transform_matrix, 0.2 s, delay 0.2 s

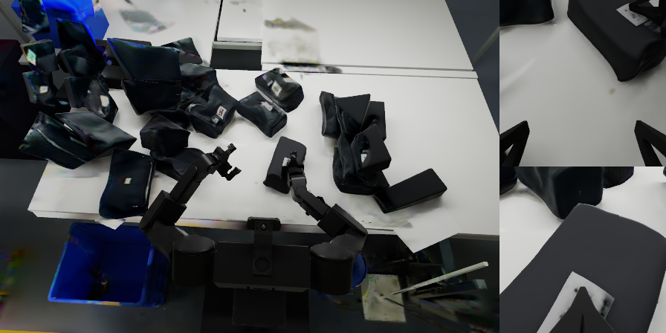R 544 -119 98, 85 16 -50, 17 -98 -2, 0. L 474 141 181, 43 -52 -74, -77 -64 0, 99. Camera -149 20 1331, 47 3 -88, 6 -100 -1
right matrix: 0.491 0.172 0.854 0.544 0.069 -0.985 0.158 -0.119 0.868 -0.018 -0.495 0.098; gripper: 0.000
left matrix: 0.475 -0.767 0.432 0.474 -0.567 -0.642 -0.516 0.141 0.673 0.000 -0.740 0.181; gripper: 0.099

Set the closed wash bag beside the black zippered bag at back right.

right matrix: 0.526 0.147 0.838 0.576 0.072 -0.989 0.128 -0.164 0.848 -0.007 -0.531 0.077
left matrix: 0.474 -0.766 0.435 0.474 -0.564 -0.643 -0.518 0.141 0.676 0.000 -0.737 0.181; gripper: 0.100
